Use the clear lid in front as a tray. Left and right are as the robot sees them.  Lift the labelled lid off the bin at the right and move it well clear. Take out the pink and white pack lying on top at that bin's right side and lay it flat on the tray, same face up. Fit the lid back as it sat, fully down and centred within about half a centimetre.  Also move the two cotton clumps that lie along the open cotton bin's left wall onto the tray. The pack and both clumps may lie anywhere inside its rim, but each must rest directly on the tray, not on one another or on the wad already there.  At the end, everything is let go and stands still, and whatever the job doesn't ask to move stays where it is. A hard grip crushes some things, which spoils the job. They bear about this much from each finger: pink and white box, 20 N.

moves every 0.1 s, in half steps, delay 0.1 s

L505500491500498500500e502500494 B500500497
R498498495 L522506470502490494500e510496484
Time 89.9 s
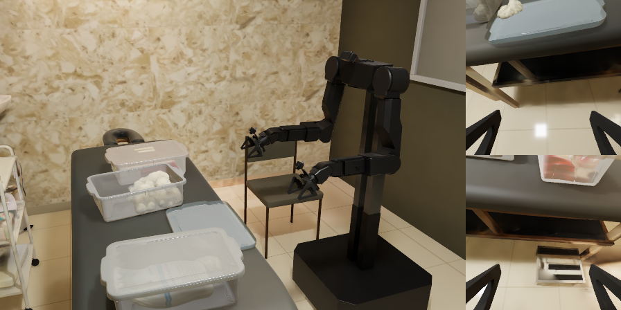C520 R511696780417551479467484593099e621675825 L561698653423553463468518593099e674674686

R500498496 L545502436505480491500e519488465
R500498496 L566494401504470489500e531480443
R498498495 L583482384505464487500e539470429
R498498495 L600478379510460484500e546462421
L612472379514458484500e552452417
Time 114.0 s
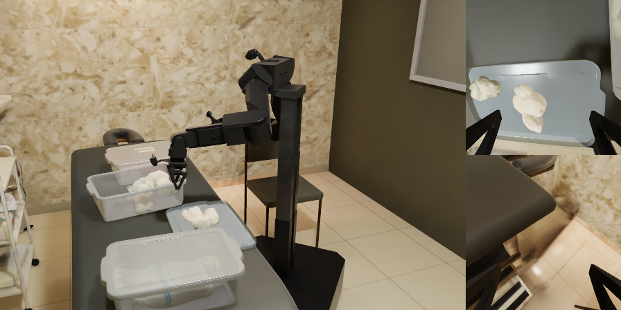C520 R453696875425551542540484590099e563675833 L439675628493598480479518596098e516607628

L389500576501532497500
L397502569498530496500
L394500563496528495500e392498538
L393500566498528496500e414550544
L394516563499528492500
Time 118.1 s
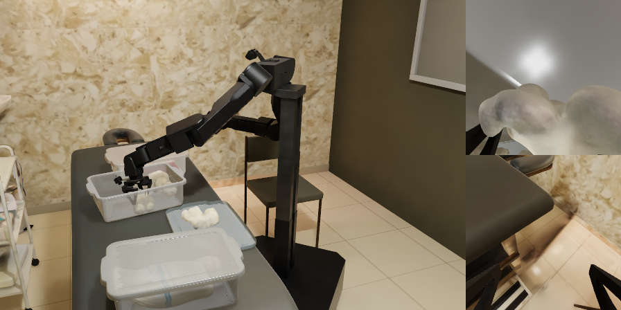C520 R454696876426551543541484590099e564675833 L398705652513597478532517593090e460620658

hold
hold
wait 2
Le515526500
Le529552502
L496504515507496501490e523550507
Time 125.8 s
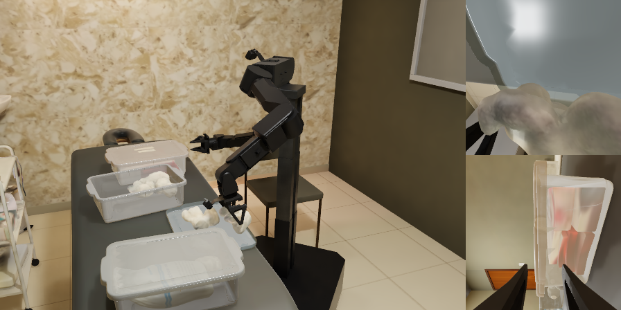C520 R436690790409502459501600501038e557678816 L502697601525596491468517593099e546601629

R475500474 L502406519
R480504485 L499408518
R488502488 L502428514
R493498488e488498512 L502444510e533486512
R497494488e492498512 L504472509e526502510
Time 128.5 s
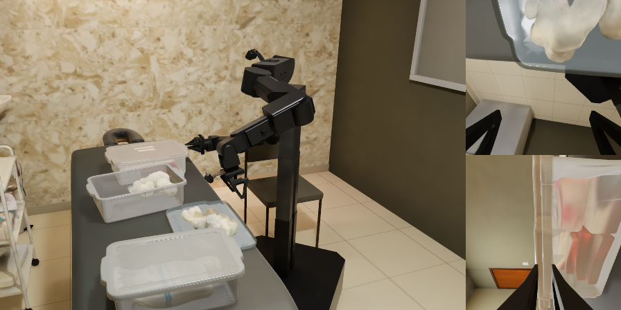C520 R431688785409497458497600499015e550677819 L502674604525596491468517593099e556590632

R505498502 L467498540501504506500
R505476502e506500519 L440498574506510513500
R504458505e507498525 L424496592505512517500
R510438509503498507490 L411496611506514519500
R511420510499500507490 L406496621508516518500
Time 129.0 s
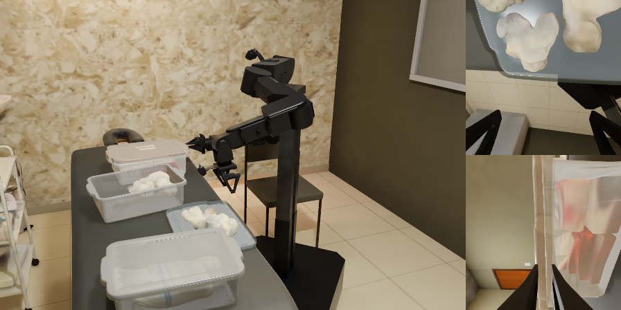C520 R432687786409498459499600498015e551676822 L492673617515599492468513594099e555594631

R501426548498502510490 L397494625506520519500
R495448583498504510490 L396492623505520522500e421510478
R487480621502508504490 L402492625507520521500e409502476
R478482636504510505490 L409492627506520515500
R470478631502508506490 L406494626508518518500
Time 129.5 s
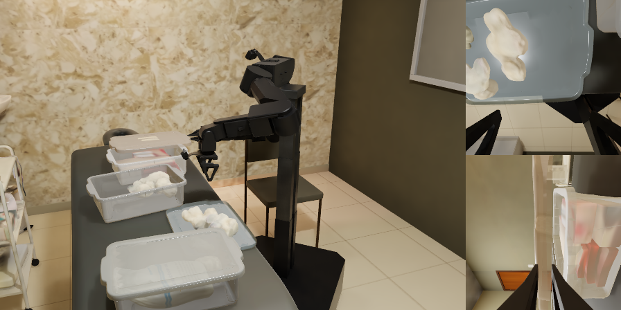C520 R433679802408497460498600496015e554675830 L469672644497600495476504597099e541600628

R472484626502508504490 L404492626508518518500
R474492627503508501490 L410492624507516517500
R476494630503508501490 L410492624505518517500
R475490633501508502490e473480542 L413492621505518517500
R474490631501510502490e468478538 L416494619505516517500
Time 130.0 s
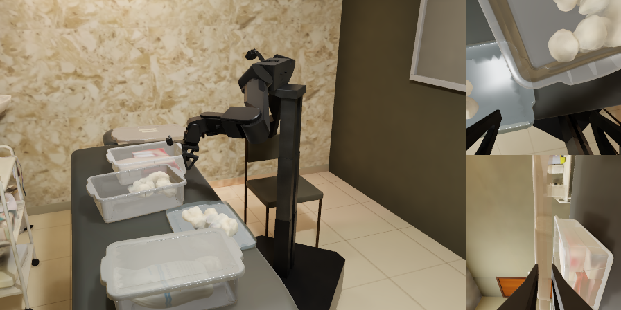C520 R429678831407496464497600497015e550670843 L445670673479598501485495599099e512607629

R472490632499512503490 L417496616505514515500
R477492632501508502490 L420498617504514514500
R478492630503508501490 L421500615503508512500
R478494625502510499490 L428512616506502508500
R480494596500508500490 L438524623505500502500
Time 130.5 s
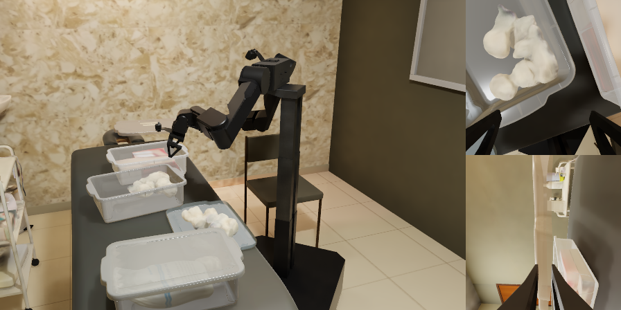C520 R424677859405496468497600498015e543664853 L424667704463593509497489599099e482617641

R484492574498506501490 L441526619504498498500
R491492541 L440522622502496499500
R492490523 L445528620501492497500
R497488512 L452532621501492493500
R495486509 L453532614499488492500
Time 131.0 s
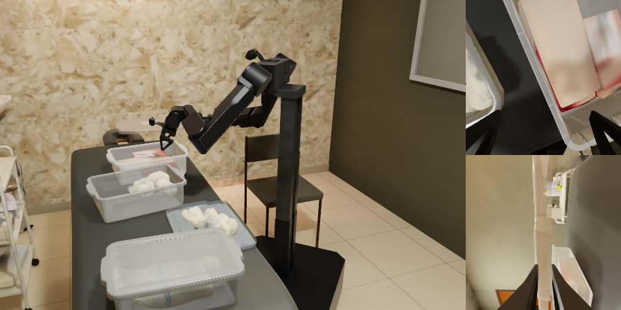C520 R423678870405498470498600498015e539660857 L411670737461591513495484599099e460631668

R495484509 L452532606496486491500
R495484509 L455534602495484489500
R495486509 L457536593493480488500e452490625
R496490506 L459538587490480487500e461484626
R497496503 L460532578488480488500
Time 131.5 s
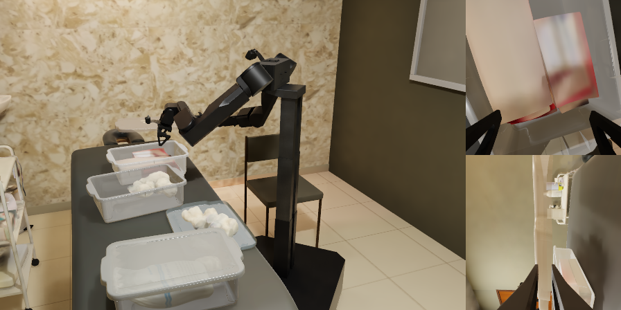C520 R422677871404496471497600498015e538660857 L402674766467594509484485598099e447634700

L463536575490476487500
L471536554490480487500
L478532536491482489500
L485522506492488492500
L490516487495492493500
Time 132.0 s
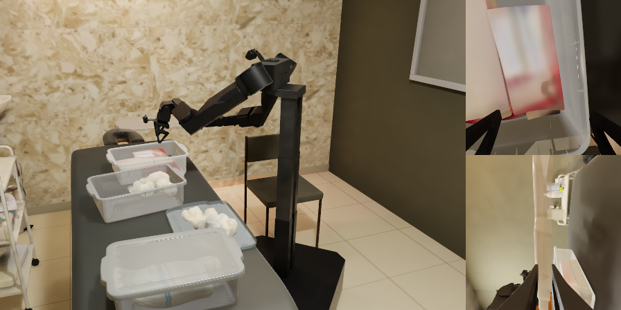C520 R422677871404496471497600498015e538660858 L396679785472596500472492596099e443631726

L495512485498494496500
L498512486498496496500
L498512486
L498512486
L497510488
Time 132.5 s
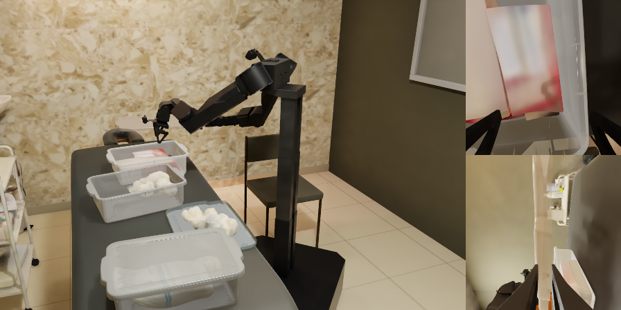C520 R423676872404496472497600498015e539660858 L395679785473596499471493595099e443630727

L499508492
L499506494
L500504496
L498502496
L498502496
L498502496
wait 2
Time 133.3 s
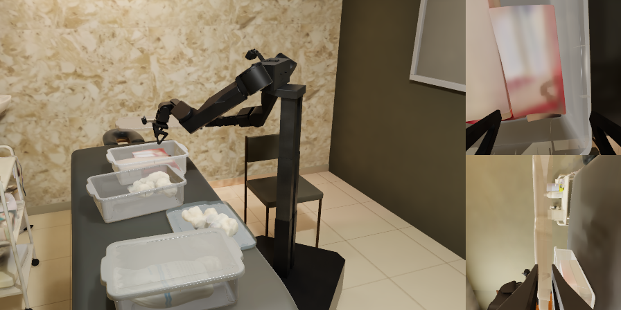C520 R423676872404496472497600498015e539660858 L395680784474597498470493595099e443630728

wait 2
L498522496496492500500
L498544490490484498500
L506562493489480494500
L514572502488482492500
L513562501490488493500
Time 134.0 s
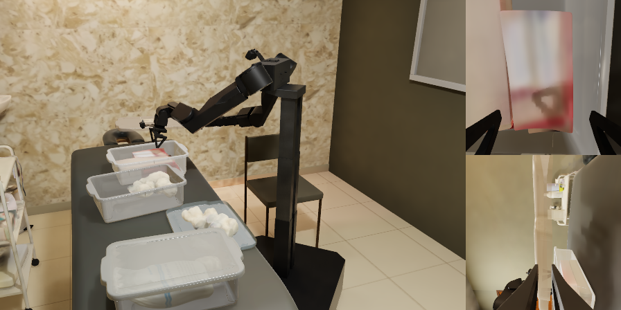C520 R422676872404496472497600498015e538660858 L392685781474596492461498592099e444631731

L511546500494494496500
L509528496
L514518498
L511508504
L506502508e511514504
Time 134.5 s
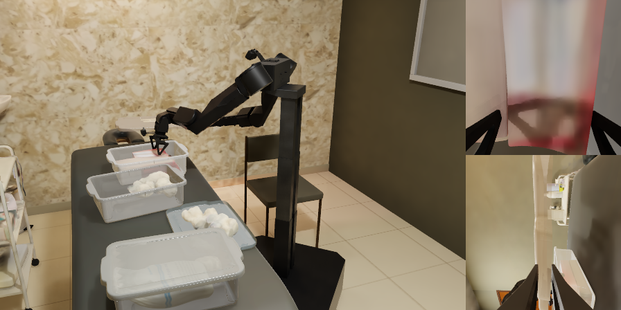C520 R423676872404496472497600498015e539660858 L394695779478597486455503589099e447635735

L504500509e510512507
L512506512
L514504518
L507500512
L502498510
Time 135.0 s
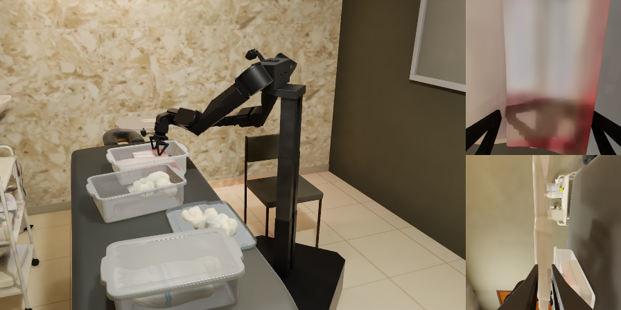C520 R423676872404496472497600498015e539660858 L394695778478597485455503589099e448637735

L501498506
hold
hold
hold
hold
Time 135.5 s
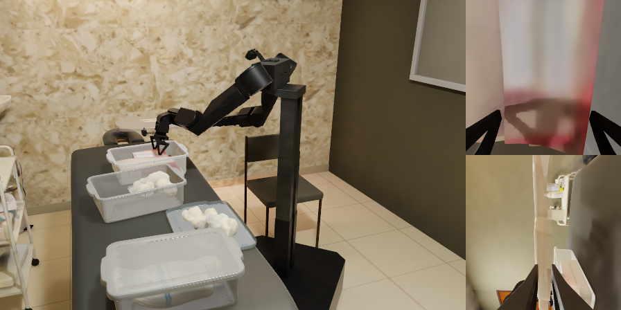C520 R423676872404496472497600498015e539660858 L394695779478596486455503589099e449637736

L501506502
L500510500
L502516499
L500518496501500497500
L500520496502502499500
L500522491502504499500
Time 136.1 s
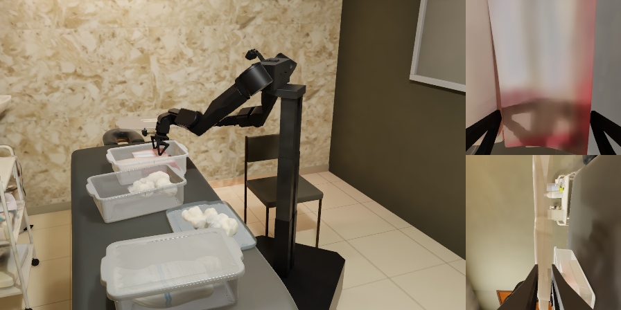C520 R423676872404496472497600498015e539660858 L394696781476596487458501591099e450638736

L504518489
L499510487
L494500492
L494500492
L494500492500498500495
L494500492500498500495
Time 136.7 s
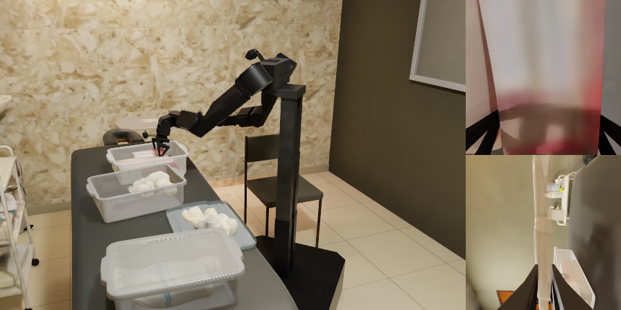C520 R423676872404496472497600498015e539660858 L395699781476596488460501592099e451640736

L494500492500498500494
L497500493500498500494
L497500493500498500494
L496500495500498500495
L497500497
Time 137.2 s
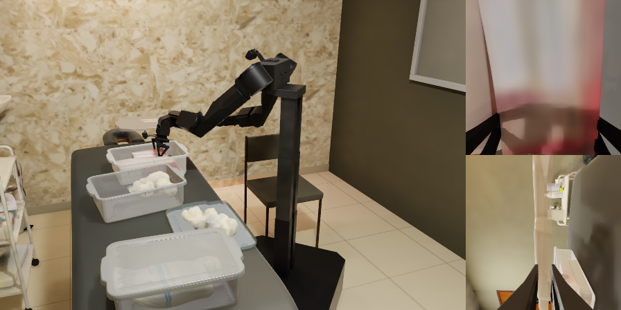C520 R423676872404496472497600498015e539660858 L395699780476596488459501591089e451640735

L498502496
hold
L500502500500500500507
L500500500
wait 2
L500482500
L500462500
L494434501500506504500
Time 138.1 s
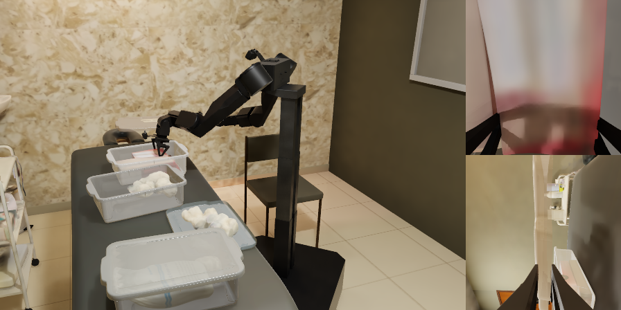C520 R423676872404496472497600498015e539660858 L396699779479597489458502591089e450639733

L486408508504512509500
L480382504511524521500
L485372500519536524500
L510402458516534521500
L530430424510528517500
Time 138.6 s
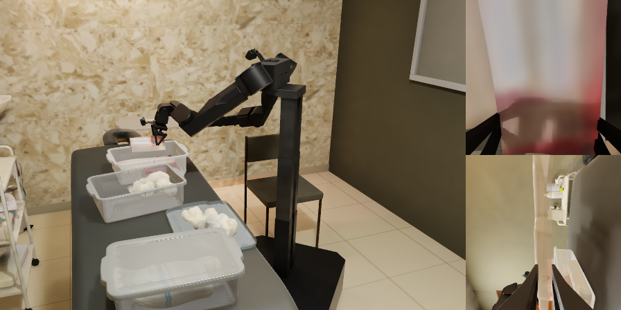C520 R423676872404496472497600498015e539660858 L394677776471596500471492595089e444632718

L546466397503522512500
L559496386501518506500
L562504387500518504500
L558494389502516504500
L553488387502514505500e560484369
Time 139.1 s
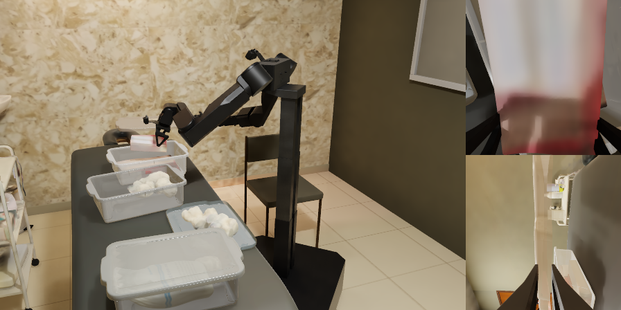C520 R423676872404496472497600498015e539660858 L403671748465594505486489598089e450630684

L555490386501514506500e570478371
L557492383498512505500
L562494387501510502500
L564496388
L566496388499502503500
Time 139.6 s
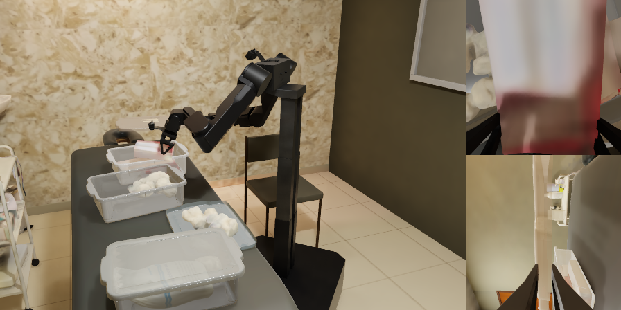C520 R423676872404496472497600498015e539660858 L416671718464593508495489599089e469624654

R508500473 L572496390496498502500
R514500448499500503490 L577498392495496498500
R527496407501496508490 L578498395497494497500
R536512384500494504490 L578500395497492497500
R533510363496490506490 L583502396497490497500
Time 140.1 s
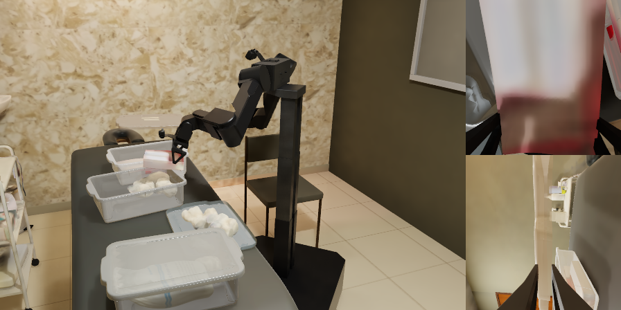C520 R426675866403494475495600499015e544663854 L433672689464593504490491599089e496611634

R528498356497490508490 L584502397497488497500e645486471
R526492362497492508490e537542425 L586508397498484496500
R532492364497492508490e538538422 L587510396500482496500
R532496365493494510490 L582510389494484496500
R534494374495494509490 L582516383494482496500
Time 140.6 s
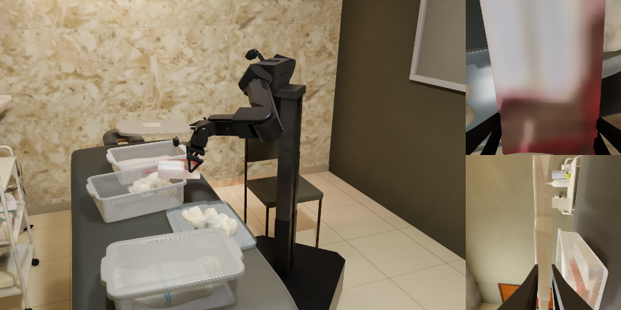C520 R432676839405490471491600497015e553672840 L452672665466594500483493598089e528606628

R534496374496494506490 L566552401495480493500e589510518
R535494366496494506490 L549584422492478492500e549534518
R536492364495492509490 L526606465497484493500
R535490367495492509490 L514612487499488492500
R533496375494494507490 L510606493499490492500
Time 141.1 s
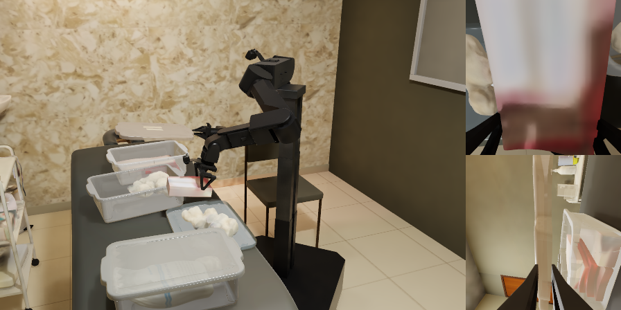C520 R438677812406486468486599497015e560676827 L463687648470595492470498595089e543609630

R534498376494494507490 L511596495499492494500
R512512401494490502490 L513574499500494496500
R492522425494488502490 L514558496500494496500
R478536455497488499490 L511546495
R468540466498488496490e450496515 L509544496
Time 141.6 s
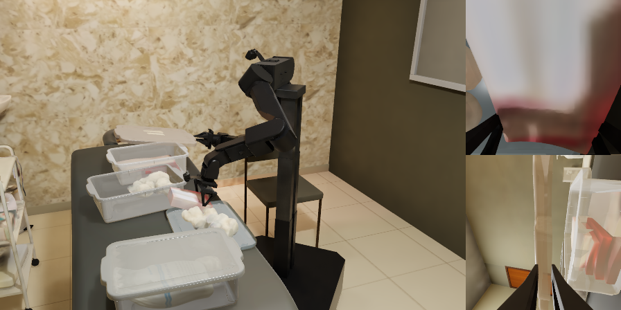C520 R441680793409481463482598494015e561678817 L463704648473596491466499594089e539619632

R478520475497494499490e464498513 L511532495
R491508480 L510520498
R503506488 L514516498
R505504487 L515516500
R505504487 L515516500498498496514
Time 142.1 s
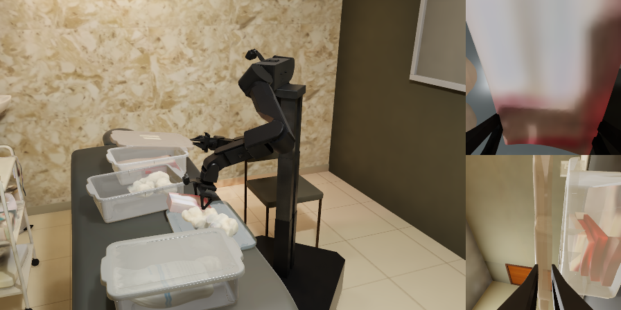C520 R437683790410482461483598493015e555677819 L462706647472595490466499594089e538621633

R505504487 L515516500500498496511
R504506489 L513512501501500497508
R504506494 L503502497
R505506496
R503504497
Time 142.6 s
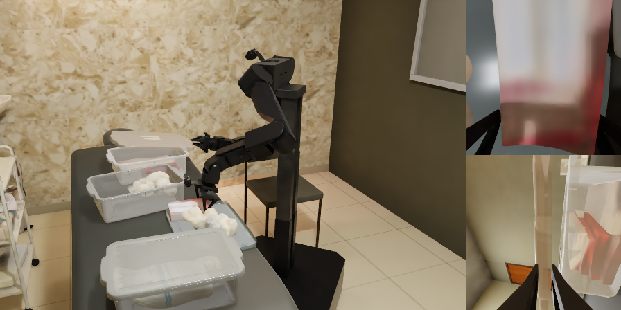C520 R437683789410482460483598493015e555677819 L464708648474596490466500594098e539622634

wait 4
R497506497 L499490503
R494514492 L497480503
R489520490 L497464503
R483520486 L495452509
R473508483e462496508 L498436512502508506500
R467496484e457494512 L497420514504516509500
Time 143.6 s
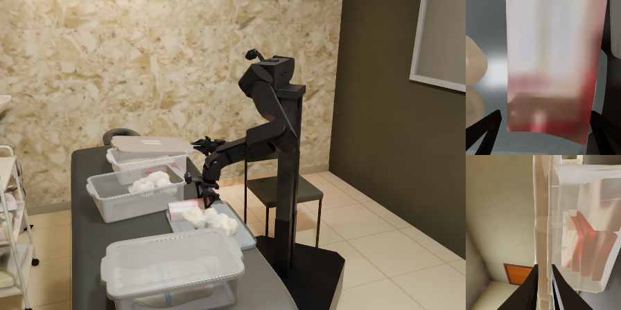C520 R438689788410483461485599493015e554677819 L465703647474596490465501594098e541618633

R472492486 L508408514506524513500
R477494497 L514404518507530517500
R481496495 L517422514506522513500
R479488492500500500490 L518444512504516509500
R481488491500500496490e482496514 L506468513503510507500e531494511
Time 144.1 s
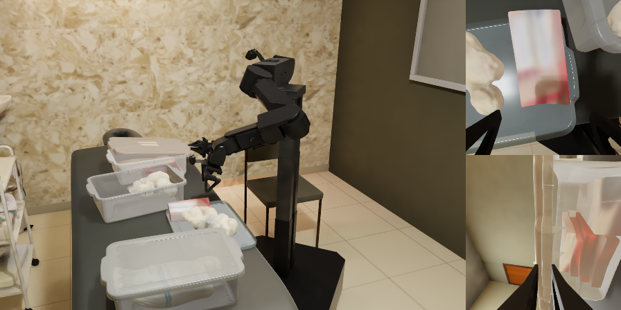C520 R434689787410483460484599493015e549676820 L468684648464593499483495598098e552604632

R483486492502500495490e486496519 L501484508e519508509
R491490493507498495490 L500496509
R496490506507498495490 L490492513
R498490505505498496490 L492492512
R498492505505500496490 L492494512
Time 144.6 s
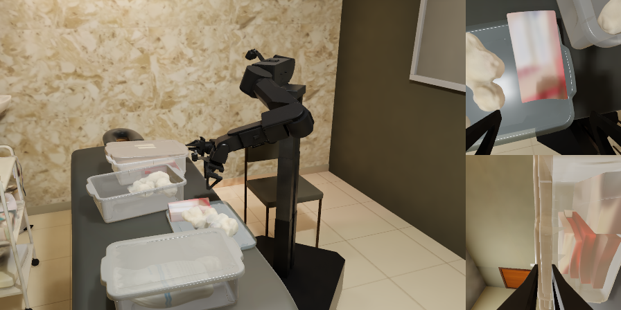C520 R432689785409489461491599494015e548676821 L470682648463593500485494599099e556603633

R498492505505500496490 L493494509
R499494503505500496490e499496522 L495498504
R500494504505500496490e498496525 L497498503e504514505
R500496504505498496490 Le507514506
R498496505505498496490
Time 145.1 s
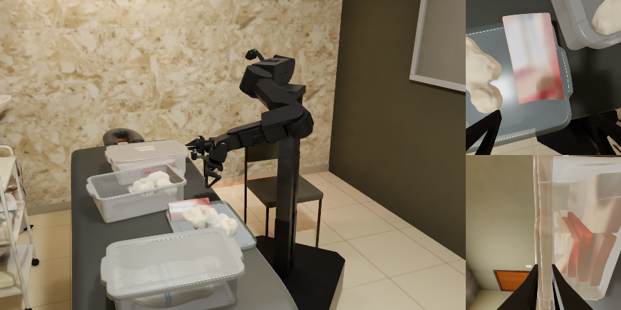C520 R431689784408495461496600497015e548676824 L469681649462592501486494599099e556604633

R498498505 L504502498
R498502505505500496490 L504502498
R498504505
R499506507
R499510507 L504502498
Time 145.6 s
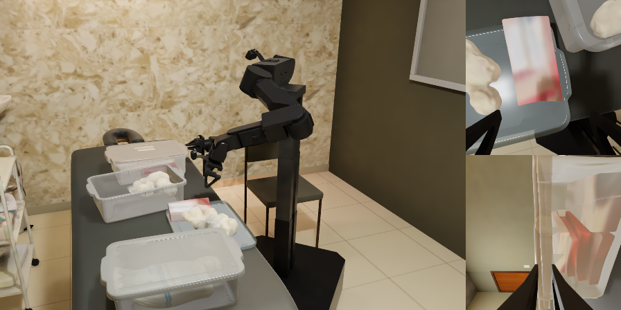C520 R431689784408498461499600498015e548675825 L468681650461592501486493599099e556605634

R499510507
R499510507e495496518
R499510507e495496518
R498510510505498496490
R498510510
R498506510
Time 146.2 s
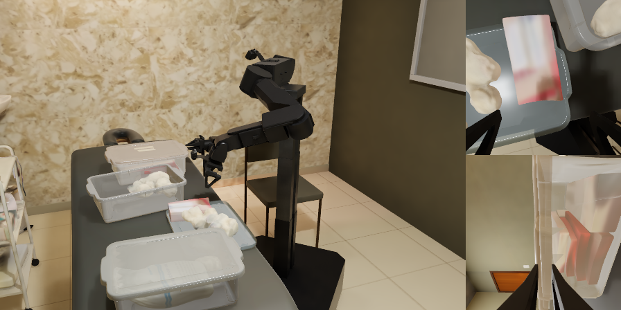C520 R431689784408498461499600498015e548675826 L469681650461592501486493599099e556605634

R498506510
R500506509
R499504507
R499504507
R501504506
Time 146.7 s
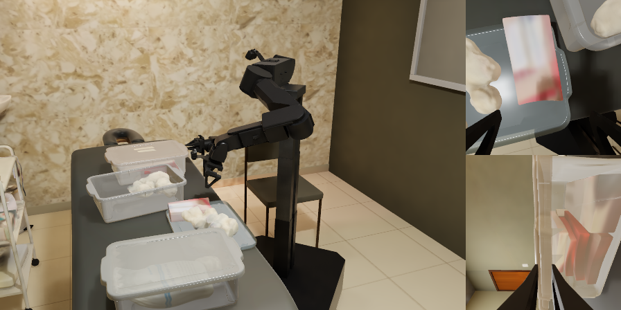C520 R431689784408499460499600499015e547675826 L469681650461592501486493599099e556605634

R501504506
R501504506
R502504504
R501504502
R501504502
R501504502
R500504500
R500504500
R500504500
R500504500
R500504500
R500504500
R501504502500500500525
R501504502500500500525
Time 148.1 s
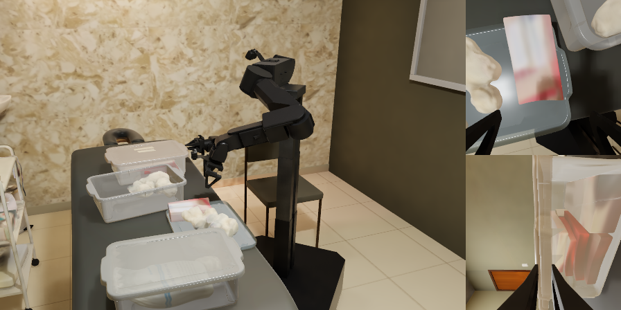C520 R431689784409499460499600499016e547675827 L469681649461592501486493599099e557605634

R502504499500500500521
R499494492
R497488488
R497490488
R499492492
R516494502
R535492511
R552488519
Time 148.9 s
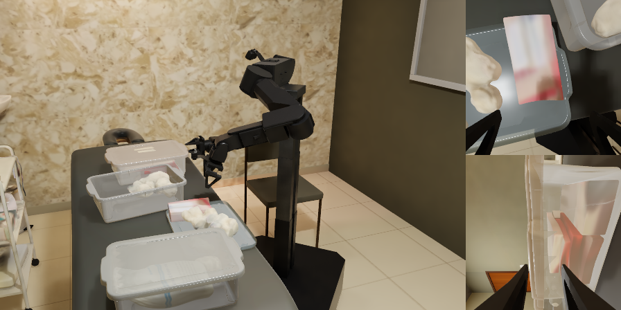C520 R432690786408500460500600500037e549675828 L469681649461592501486493599099e557605634

R567502530501502497500
R562508532
R550494524
R527490512
R516494506
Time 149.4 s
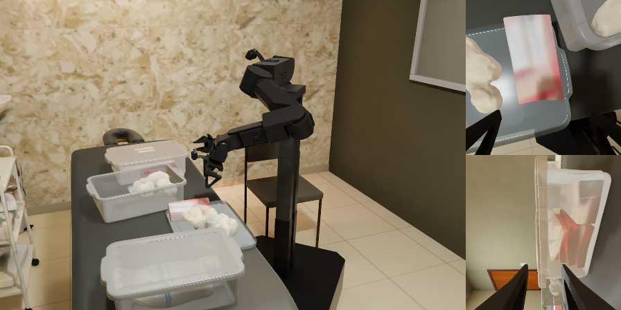C520 R442689790408501460501600500037e559675832 L469681649461592501486493599099e557605634

R511500504
R511500504
R511502504
R511502504
R508504503
R504502505
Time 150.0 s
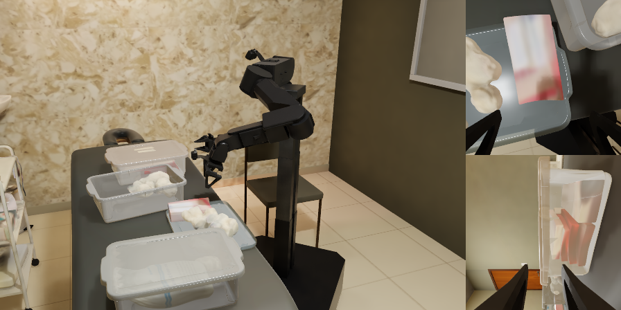C520 R444689790408500460500600500037e560675832 L469681649461592501486493599099e557605634

hold
hold
hold
hold
hold
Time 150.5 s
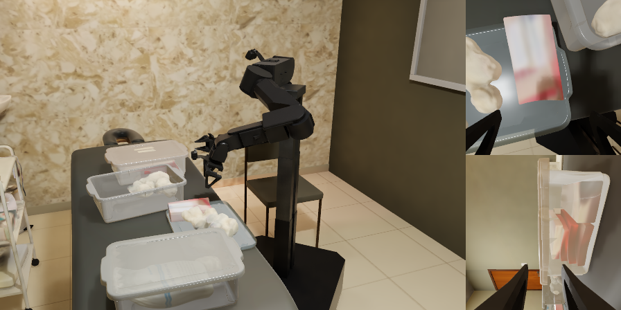C520 R444689791408500461500600500037e561675832 L469681649461592501486493599099e557605634

hold
hold
hold
hold
hold
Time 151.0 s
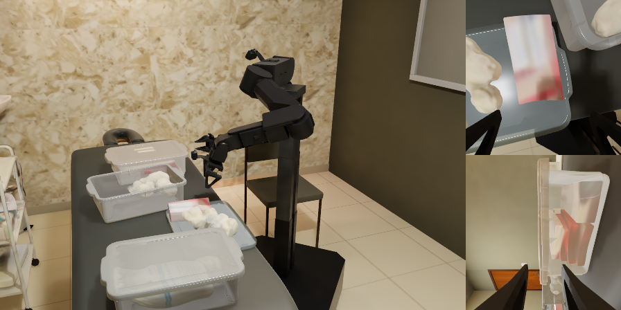C520 R444689791408500461500600500037e561675832 L469681649461592501486493599099e557605634

hold
hold
hold
hold
hold
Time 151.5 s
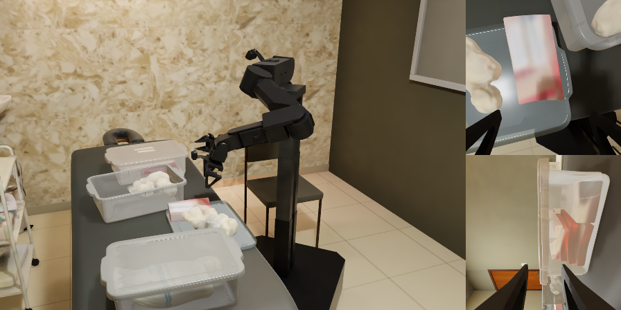C520 R444689791408500461500600500037e561675832 L469681649461592501486493599099e557605634

done
